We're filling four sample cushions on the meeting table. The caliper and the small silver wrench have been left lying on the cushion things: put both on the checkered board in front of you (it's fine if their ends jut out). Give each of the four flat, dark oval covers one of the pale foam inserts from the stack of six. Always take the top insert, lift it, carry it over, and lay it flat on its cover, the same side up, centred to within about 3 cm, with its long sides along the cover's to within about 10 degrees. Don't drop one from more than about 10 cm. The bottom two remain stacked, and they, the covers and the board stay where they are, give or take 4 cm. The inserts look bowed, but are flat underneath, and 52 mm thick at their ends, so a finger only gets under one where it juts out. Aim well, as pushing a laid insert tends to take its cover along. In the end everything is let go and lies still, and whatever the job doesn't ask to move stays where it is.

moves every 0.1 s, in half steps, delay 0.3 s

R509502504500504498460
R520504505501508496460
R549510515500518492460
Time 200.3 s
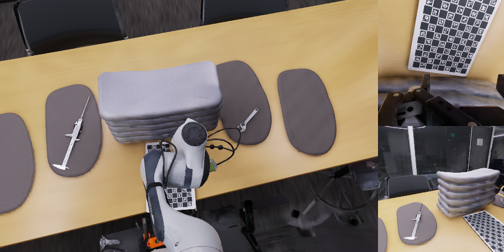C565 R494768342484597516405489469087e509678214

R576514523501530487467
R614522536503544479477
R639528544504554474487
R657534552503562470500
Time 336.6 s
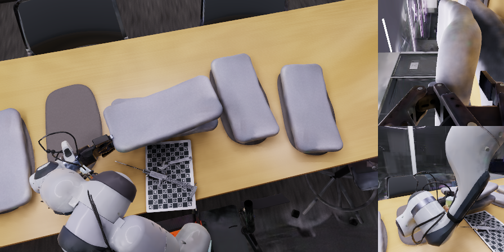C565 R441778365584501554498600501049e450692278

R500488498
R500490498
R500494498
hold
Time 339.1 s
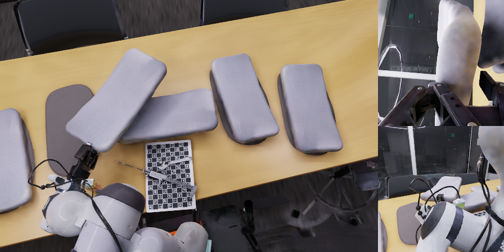C565 R415776360528497596507600501049e461681266

R439524470486442510490
R446526472482444511490
R454530480478446512490
R461532485474450513490
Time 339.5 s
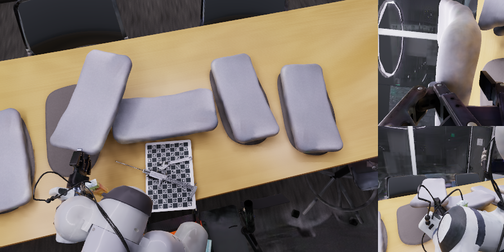C565 R404779356497500600508600501049e466678264

R470538489476458512490
R475544492478466512490
R484554496484478510490
R490564500487490507490
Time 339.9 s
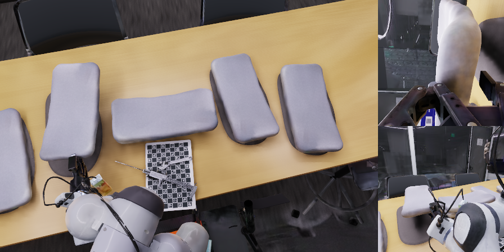C565 R396784352469509595506600493049e471676264

R493566506491496506490
R492566510493500506490
R491552515496502507490
R488538517498502507490
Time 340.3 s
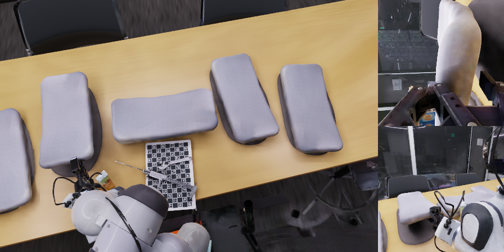C565 R395791350460513590506599488049e471676266

R483524516499502506490
R483514516499502506490
R483508516500502508490
R485506514498502509490
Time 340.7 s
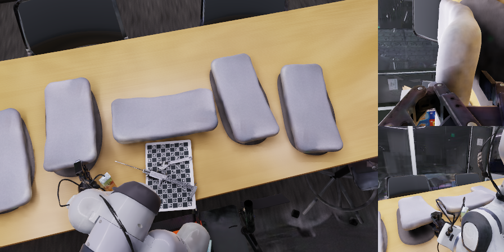C565 R396797349459515590507599487049e467678268

R485506514498502509490
R485508514498502507490
R486508512499502506490
R490508511
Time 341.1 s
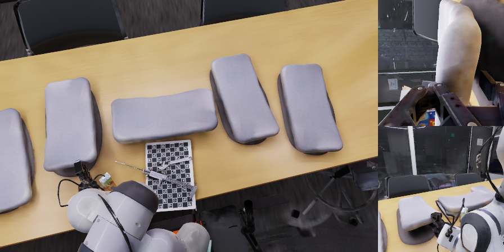C565 R396797350459514590506599487049e466679268

R495506505
R499504502
hold
R504496499
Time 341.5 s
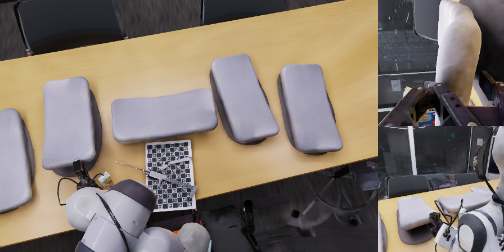C565 R394798351460513591503599487049e464680269

R504496499
R503496497
R503496497
R503496497
R503496497
R503496497
R503496497
R503496497
R503496497
R503496497
R501496498
R501496498
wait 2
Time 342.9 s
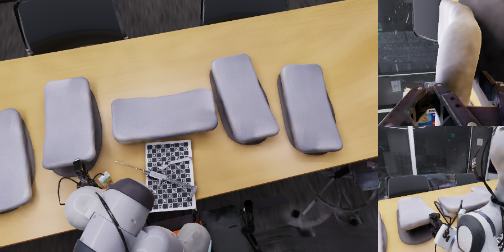C565 R394798351460513591503599487049e464680270

hold
hold
hold
R498500500500500498539
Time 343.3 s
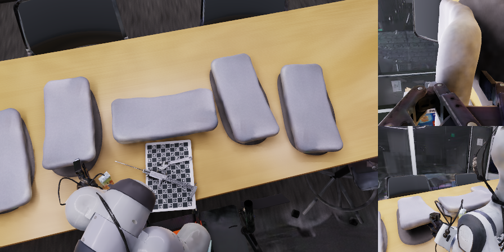C565 R394798351460513591503599487049e464680270

R498500500500500498539
R498500500500500498539
R500502500500500498531
R500504500498500499522
R500504500498500499513
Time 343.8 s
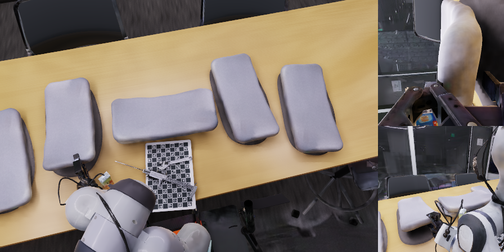C565 R394797351460513591503599487065e464680270

R500504500
R500504500
R500504500
hold
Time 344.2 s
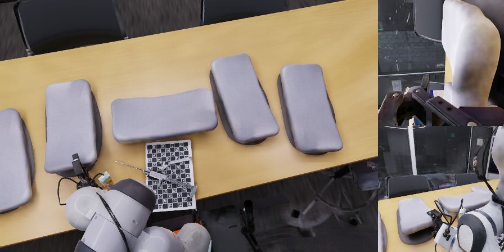C565 R394797351460513591503599487087e465680269

hold
hold
hold
hold
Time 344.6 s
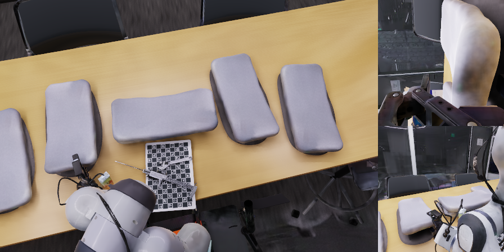C565 R394798351460514590503599486087e465680269

R501506504496500499500
R501510506491500498500
R500520510478500495500
R498526515469500493500
